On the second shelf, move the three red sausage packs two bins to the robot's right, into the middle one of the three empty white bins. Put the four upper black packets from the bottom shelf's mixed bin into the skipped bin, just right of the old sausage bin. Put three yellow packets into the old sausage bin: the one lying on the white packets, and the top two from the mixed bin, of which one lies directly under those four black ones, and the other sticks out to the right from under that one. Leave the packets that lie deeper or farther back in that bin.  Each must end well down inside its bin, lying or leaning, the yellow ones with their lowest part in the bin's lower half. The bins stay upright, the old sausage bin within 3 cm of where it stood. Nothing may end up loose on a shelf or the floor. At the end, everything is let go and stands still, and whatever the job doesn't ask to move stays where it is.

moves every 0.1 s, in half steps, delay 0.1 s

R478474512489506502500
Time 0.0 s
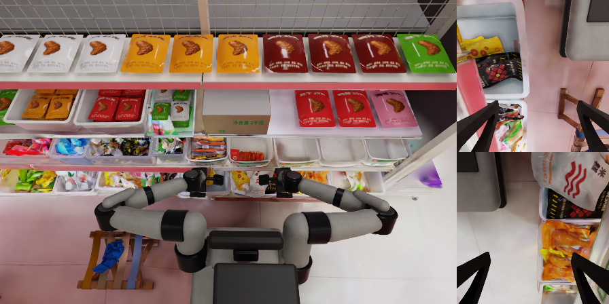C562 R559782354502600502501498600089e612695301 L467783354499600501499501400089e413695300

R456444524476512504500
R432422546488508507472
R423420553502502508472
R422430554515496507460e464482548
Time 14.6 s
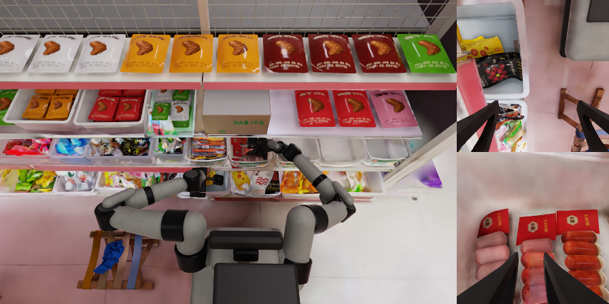C562 R521781402427567515509488599034e600731317 L467783354499600501499501400089e413695300

R493502507496496502518
R496502507496498502508
R496502509496496502500
R495504508494496501500
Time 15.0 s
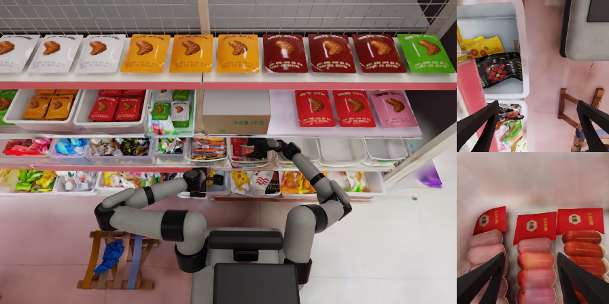C562 R520783403426566510506491599057e598732319 L467783354499600501499501400089e413695300

R496508507494498501500
R498510506494498501500
R498510506493498500500
R499506504
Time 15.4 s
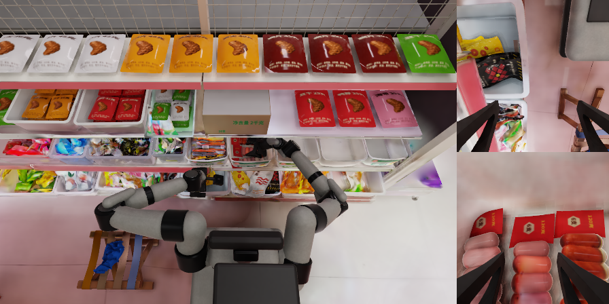C562 R520784405425566507504494600057e595733321 L467783354499600501499501400089e413695300

R499504502
hold
hold
hold
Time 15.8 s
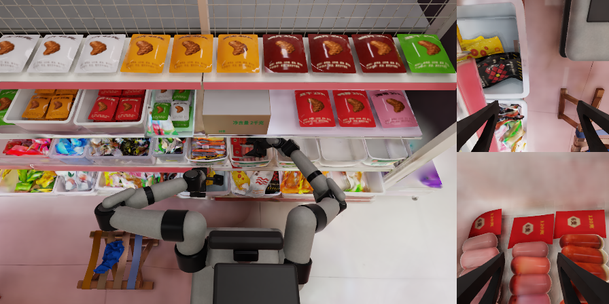C562 R519784405425566506503495600057e594733322 L467783354499600501499501400089e413695300

hold
R504510501502502494500
R507518500503502488500
R504514498504502491500
R499512497503500492500
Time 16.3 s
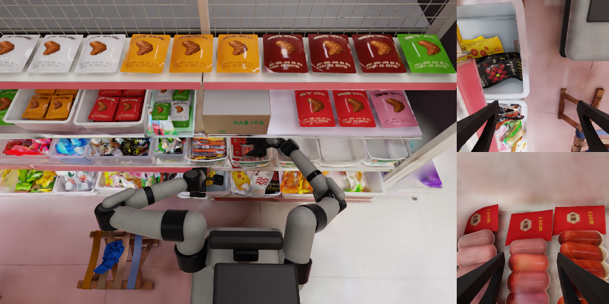C562 R520786406428569507504494600057e594732322 L467783354499600501499501400089e413695300

R502516497499500490500
R501516496499500490500
R501516496497500493500
R499516497495500492500
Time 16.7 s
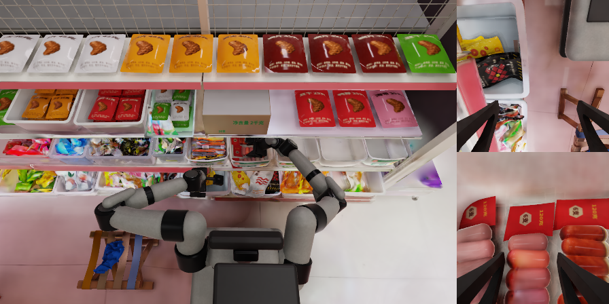C562 R521788406432573508504493600057e594731323 L467783354499600501499501400089e413695300

R499516497494500491500
R499514497494498494500
R499508497
R499504497
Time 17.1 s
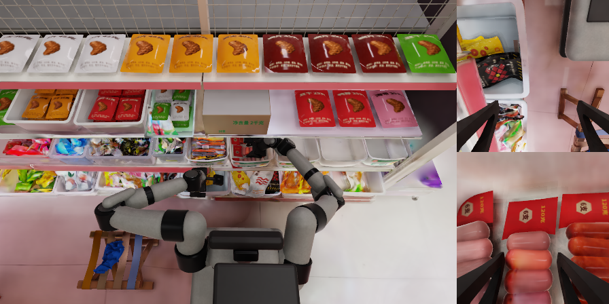C562 R521790406435576505503496600057e592731324 L467783354499600501499501400089e413695300

R499504497
R499504497
R499504497
R499504497
R499504497
R499504497
R498502499500500500460
R500502500500500500460
R500502500500500500460
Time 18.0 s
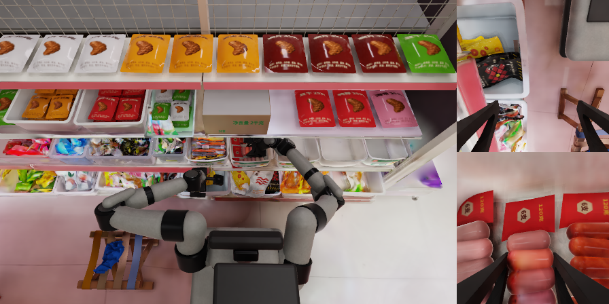C562 R521790406436576505503496600045e592731324 L467783354499600501499501400089e413695300

R498502499500500500460
R501502498500500500460
R500502500500500500460
R499492502516502498490
R498482506532504495490
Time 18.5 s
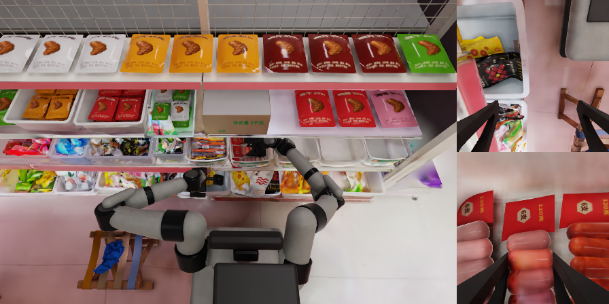C562 R521790406436576506503495600043e593731324 L467783354499600501499501400089e413695300

R498466503536508492490
R501452503534514491490
R501442503530518484490
R502440501526522479490
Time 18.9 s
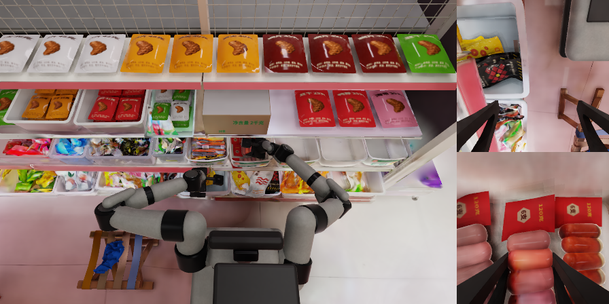C562 R521787406443578527510475596043e597729320 L467783354499600501499501400089e413695300

R498438506527518477490
R493436510532512476490
R493442507534510474490
R489440502534508477490
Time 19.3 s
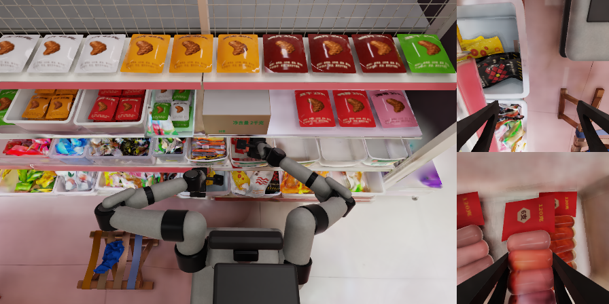C562 R523780406462580546515456589043e598725320 L467783354499600501499501400089e413695300

R488438490534506477490
R491440477534504477490
R496448466527502480490
R502452463524500482490
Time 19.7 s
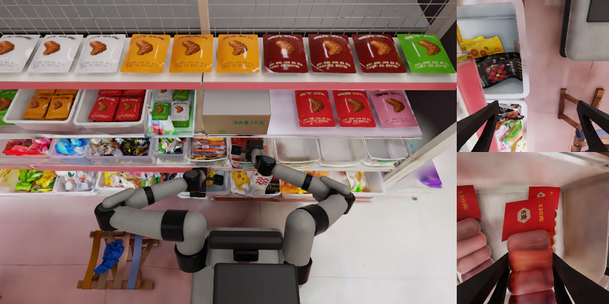C562 R522773402479575563509438578043e597721321 L467783354499600501499501400089e413695300

R507450467517498485490
R510452466513496487490
R510446470510494488490
R507444471507490490490
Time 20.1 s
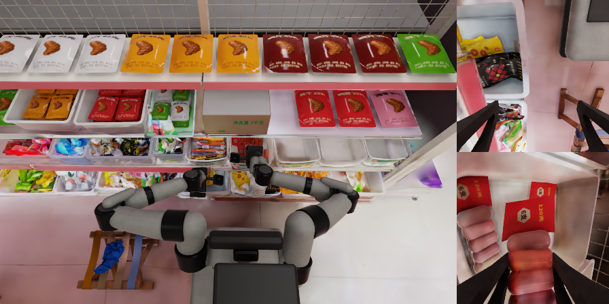C562 R524768394487572568501431572043e599715320 L467783354499600501499501400089e413695300

R505438474503486492490
R507436474500484493490
R517440470494484491490
R525442469490484489490e521402454
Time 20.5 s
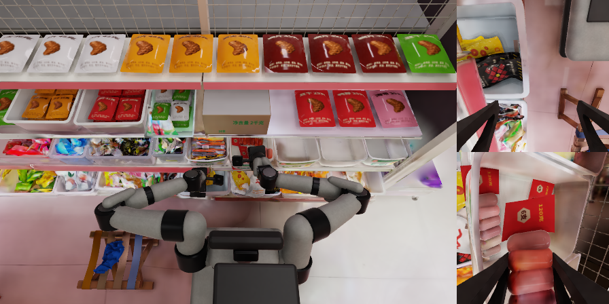C562 R527759388486573567490432573043e603703316 L467783354499600501499501400089e413695300

R545454467490490489490e521402442
R559458472489494491490
R580468473488500492490
R593478470485506493490
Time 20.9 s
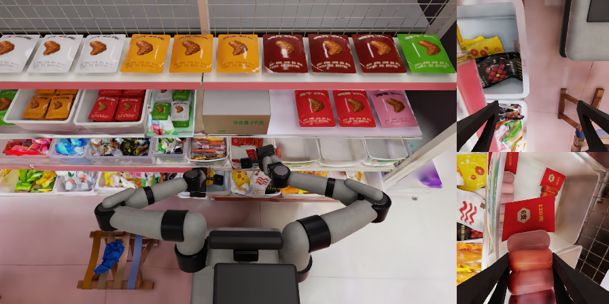C562 R535753383487579560481439577043e607689307 L467783354499600501499501400089e413695300

R611484469486510496490
R619484470488512500490e510442392
R631484475493518503490e503448390
R640478486499520504490
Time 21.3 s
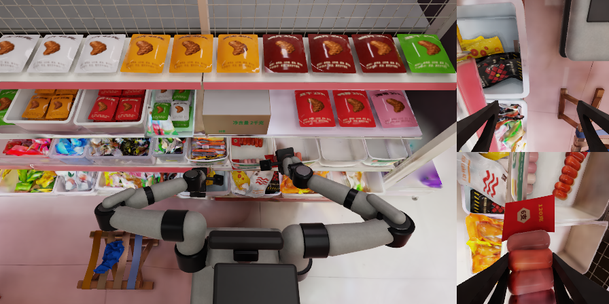C562 R555753376492586550482449584043e611679289 L467783354499600501499501400089e413695300

R642474494507520504490
R642486490506520506490
R637492491509518508490
R631494492512516508490
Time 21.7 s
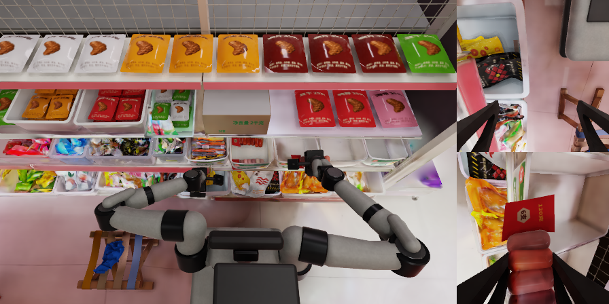C562 R587751374497586551496449586043e610673271 L467783354499600501499501400089e413695300

R619496496513512506490
R612496501514508504490
R599494509517504504490
R593494515518500505490
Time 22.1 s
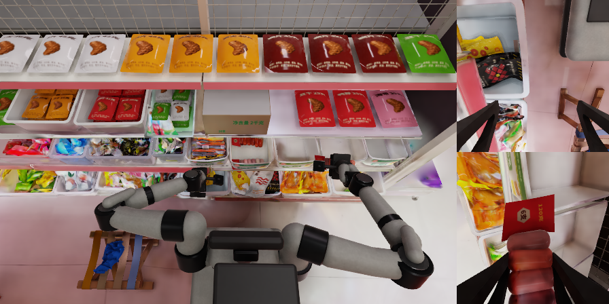C562 R612752372499582557504443582043e610672266 L467783354499600501499501400089e413695300

R576496526520494506490
R565498535520492506490
R540502545519488508490
R525506550518484509490
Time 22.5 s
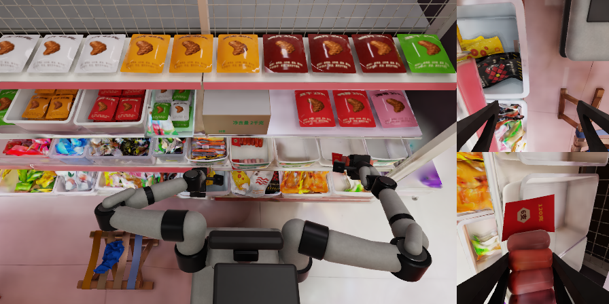C562 R629753376495575566504434575043e611674271 L467783354499600501499501400089e413695300

R517512551515482510490
R512518551512482510490
R499522549510482511490
R491526547507482512490
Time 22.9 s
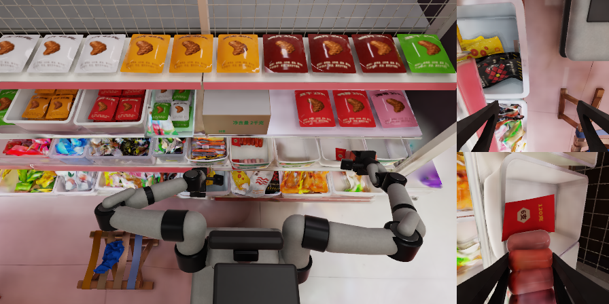C562 R636757384484569571500428570043e614681282 L467783354499600501499501400089e413695300

R483530544502480511490
R482530543501480510490
R479530544497480508490
R479530544496482507490
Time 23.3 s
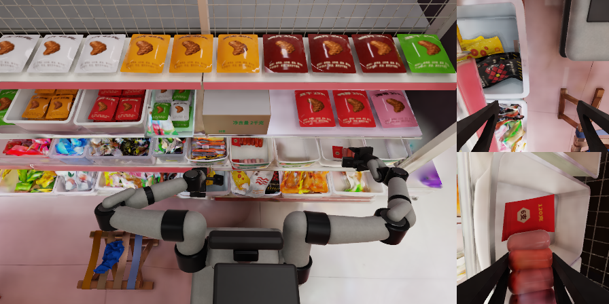C562 R636763392472567568496428569043e615691294 L467783354499600501499501400089e413695300

R486526548494488506490
R492522549492492505490
R486518551493500507490
R479518551492506509490
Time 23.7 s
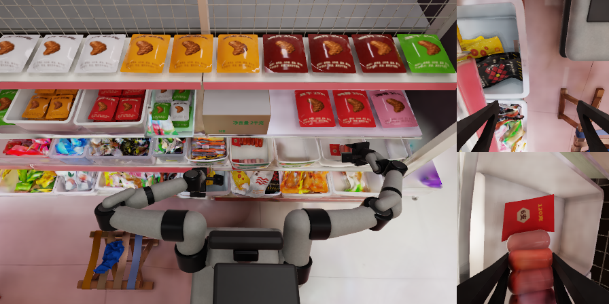C562 R636769398467571563492432573043e613701304 L467783354499600501499501400089e413695300

R468508553493508510490
R466500556495510511490
R464492555497514512490
R466486559497518512490
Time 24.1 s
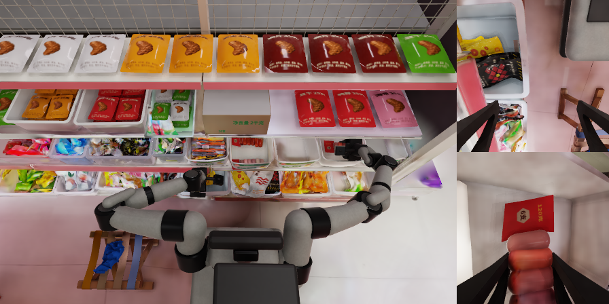C562 R632775407467575558501439579043e609707312 L467783354499600501499501400089e413695300

R473482542500508507490
R478476526504500505490
R487478516505498503490
R492478512506498502490
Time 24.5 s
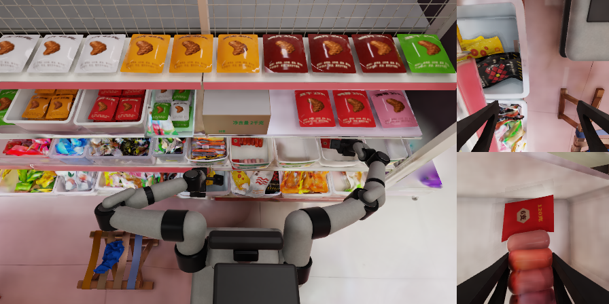C562 R629776412469575558509442581043e608707314 L467783354499600501499501400089e413695300

R492478512506498502490
R492478512506498502490
R493480510506500502490
R496486507
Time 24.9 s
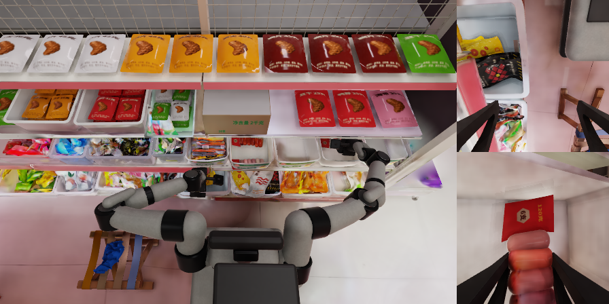C562 R629775412468575558508441581043e608707314 L467783354499600501499501400089e413695300

R501494503
hold
R501504498
R501506498
hold
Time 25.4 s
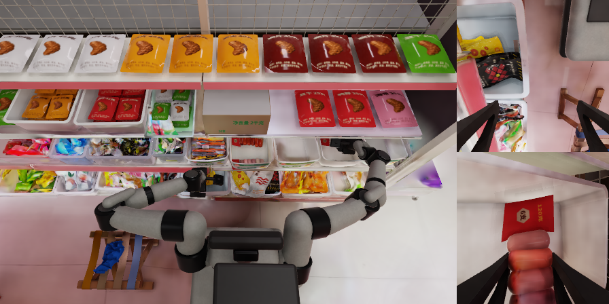C562 R628773413468573560509439579043e608706313 L467783354499600501499501400089e413695300

hold
R496514509493512507490
R495526518487526516490
R498542503484528518490
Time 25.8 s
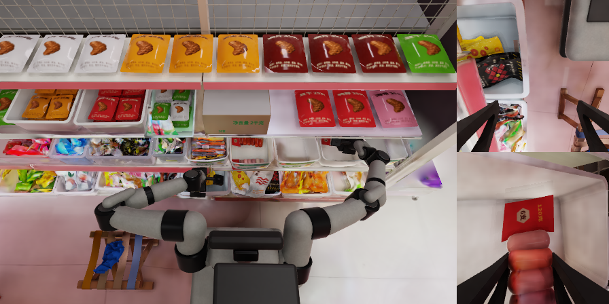C562 R630774414470574561517442579043e608707313 L467783354499600501499501400089e413695300

R498546492485526516490
R514548475487524513490
R522546466488520511490
R527546463489520510490
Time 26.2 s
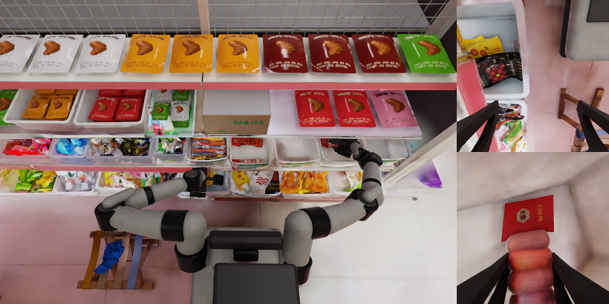C562 R630782413473576559537452579043e608708313 L467783354499600501499501400089e413695300

R522546462489520510490
R517544463489518510490
R519544460490516508490
R521558449486518507490
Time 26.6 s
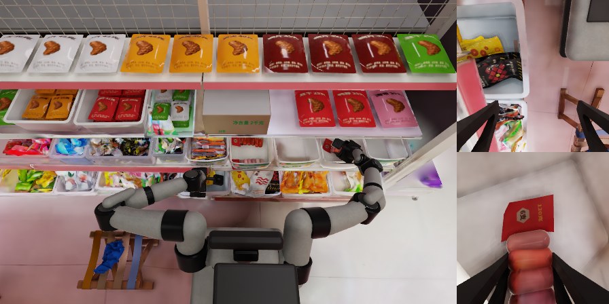C562 R634787408475576559551458575043e609709310 L467783354499600501499501400089e413695300

R522570440483518508490
R517580433480518509490
R520592422476518508490
R517590430475518510490
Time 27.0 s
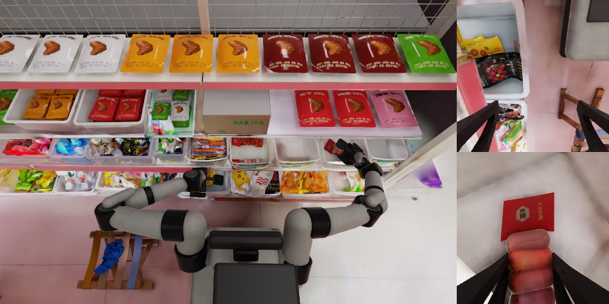C562 R637789406476574563562462568043e611709308 L467783354499600501499501400089e413695300

R514590438474520511490
R505576456476512508490
R500500500500500500490
R500500500500500500490
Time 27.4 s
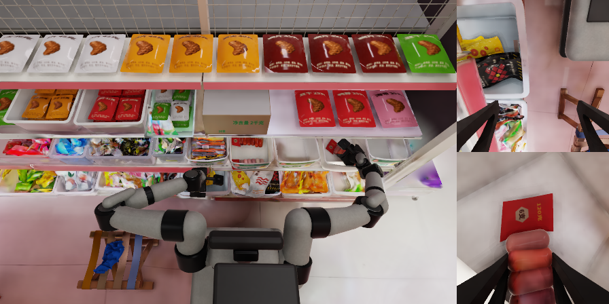C562 R638789406477574563569467564043e611709308 L467783354499600501499501400089e413695300

R500514486
R502514487
R502514487
R500514488
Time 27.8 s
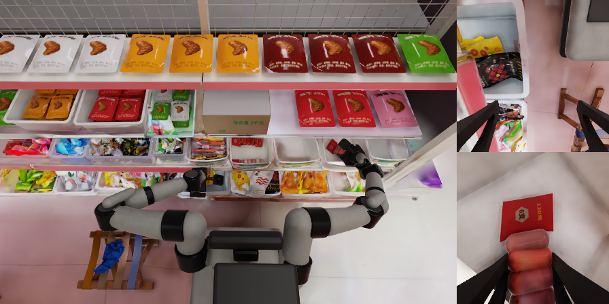C562 R639789406477573564569466564043e611709308 L467783354499600501499501400089e413695300

R500514488
R495508497494490501490
R490500505492482502490
R484498514493482500490
R481496519497486501490
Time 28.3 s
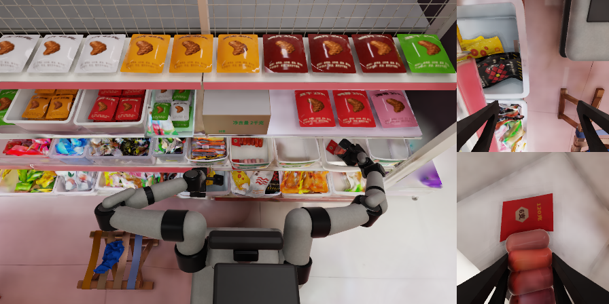C562 R638789406473575560565469569043e610710309 L467783354499600501499501400089e413695300

R480496520497488501490
R484498514499492502490
R486500510
R488502511
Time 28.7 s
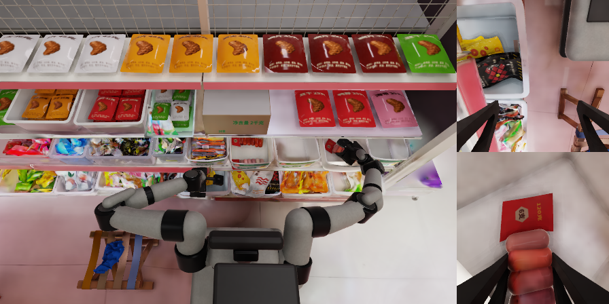C562 R636789408470576557562470573043e608712312 L467783354499600501499501400089e413695300

R490500512
R489502514
R490502512498496499490
R490502508
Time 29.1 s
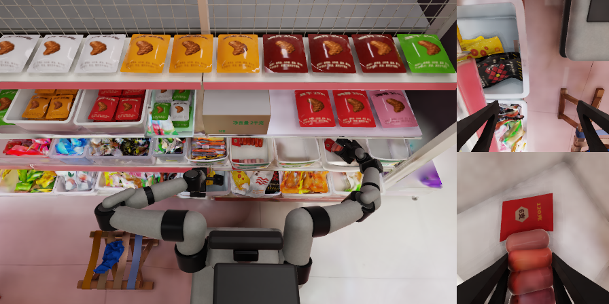C562 R635789410469576557561469573043e608713314 L467783354499600501499501400089e413695300

R492504502
R494502501
R494500501
R494500501
R494502501
R496502499
